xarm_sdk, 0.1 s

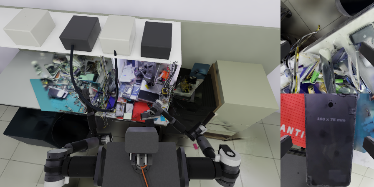R 429 -64 44, 24 5 -97, 19 -98 0, 82. L 464 423 76, -2 0 -100, 66 75 -1, 82. Camera -85 6 1244, 53 0 -84, 1 -100 0
right.set_servo_cartesian([429.2, -63.7, 44.0, -179.9, -14.4, 10.7])
right.set_gripper_position(850)
left.set_servo_cartesian([463.9, 423.1, 75.8, -179.4, -1.1, 138.5])
left.set_gripper_position(848)

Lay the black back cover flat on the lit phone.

right.set_servo_cartesian([429.5, -64.4, 43.8, -179.6, -14.8, 10.6])
left.set_servo_cartesian([462.5, 421.2, 73.8, -179.3, -1.0, 138.4])
